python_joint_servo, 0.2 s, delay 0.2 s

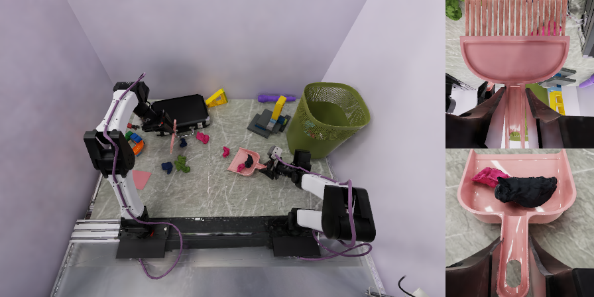R joints -5 74 18 8 -55 -43, 257 -202 53, 47 78 -42, 86 -50 2, 26. L joints 0 118 112 -85 22 -87, 390 212 176, 0 -37 -93, 100 -4 1, 22. Camera -122 7 858, 52 -3 -86, -2 -100 2
right.servo_j([-0.090, 1.300, 0.320, 0.148, -0.953, -0.750])
right.gripper.move(0.026)
left.servo_j([0.008, 2.059, 1.962, -1.485, 0.382, -1.519])
left.gripper.move(0.022)

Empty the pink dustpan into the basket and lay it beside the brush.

right.servo_j([-0.081, 1.310, 0.322, 0.150, -0.937, -0.758])
right.gripper.move(0.000)
left.servo_j([0.093, 2.087, 1.857, -1.417, 0.500, -1.411])
left.gripper.move(0.000)
